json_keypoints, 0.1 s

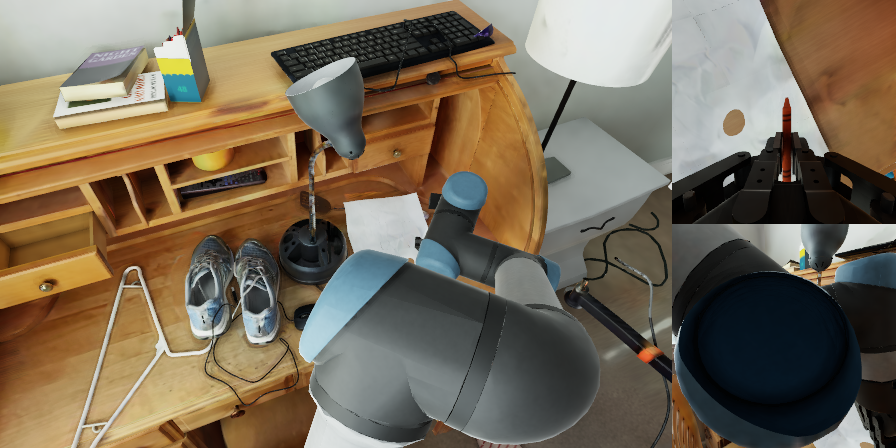R 611 -446 53, 15 -10 -98, -51 -86 1, 8. Camera 154 -3 876, 60 -24 -76, -37 -93 1
{"arm": {"points": [592.8, -433.2, 171.5, 618.0, -433.7, 53.3, 603.8, -457.5, 53.7]}}

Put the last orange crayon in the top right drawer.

{"arm": {"points": [534.0, -410.7, 172.9, 554.9, -417.9, 54.5, 546.3, -435.9, 55.8]}}
